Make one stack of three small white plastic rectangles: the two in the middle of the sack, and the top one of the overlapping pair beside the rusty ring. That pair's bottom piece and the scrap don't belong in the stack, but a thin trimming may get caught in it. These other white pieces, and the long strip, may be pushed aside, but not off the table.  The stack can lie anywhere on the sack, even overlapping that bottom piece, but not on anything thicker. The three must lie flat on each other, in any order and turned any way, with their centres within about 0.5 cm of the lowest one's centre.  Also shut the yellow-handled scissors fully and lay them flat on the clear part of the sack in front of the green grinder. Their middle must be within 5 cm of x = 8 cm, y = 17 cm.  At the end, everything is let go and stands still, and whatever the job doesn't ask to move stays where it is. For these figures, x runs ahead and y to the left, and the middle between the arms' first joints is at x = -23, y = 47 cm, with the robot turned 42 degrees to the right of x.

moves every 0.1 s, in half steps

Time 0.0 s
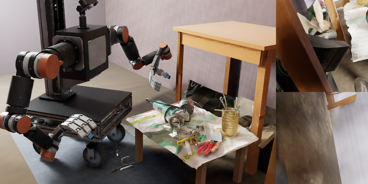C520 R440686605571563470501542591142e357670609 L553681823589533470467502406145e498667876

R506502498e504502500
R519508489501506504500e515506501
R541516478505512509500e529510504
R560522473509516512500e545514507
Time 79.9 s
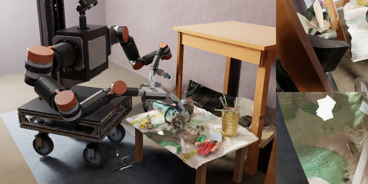C520 R525676660494600503405493531135e424651592 L553681823589533470467502406145e498667876

done
